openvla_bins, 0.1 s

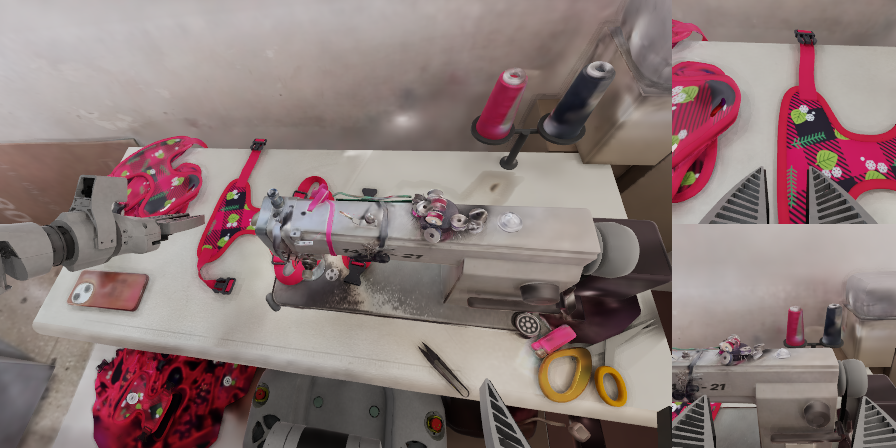R 189 146 244, 17 -67 72, 98 7 -17, 119. L -309 -10 660, 34 -16 93, 94 9 -33, 33. Camera 594, -14 -46 -88

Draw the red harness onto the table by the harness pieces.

128 128 128 128 128 128 253 128 128 131 126 128 127 70
